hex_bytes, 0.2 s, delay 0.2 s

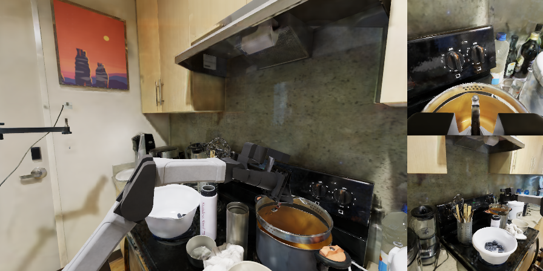R 280 282 511, 92 35 19, 20 1 -98, 10. Camera 517, 0 12 99, 100 0 0

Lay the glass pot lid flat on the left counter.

7FF7FE7EF80F7EA7F5FFF
